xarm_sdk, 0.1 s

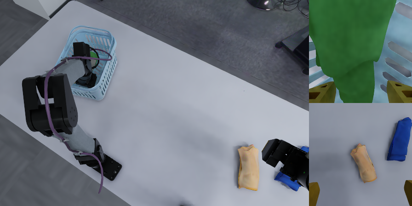R 271 -275 313, 49 -1 -87, 0 -100 2, 93. L 243 490 38, 1 43 -90, 36 -84 -40, 51. Camera 51 -7 803, 33 20 -92, 52 -86 0
right.set_servo_cartesian([270.8, -274.8, 313.3, 178.7, -29.6, 0.9])
right.set_gripper_position(850)
left.set_servo_cartesian([242.7, 489.8, 37.5, -155.9, -9.2, 18.9])
left.set_gripper_position(466)

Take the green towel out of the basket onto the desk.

left.set_servo_cartesian([255.8, 460.9, 36.4, -166.0, -8.9, 22.5])
left.set_gripper_position(460)
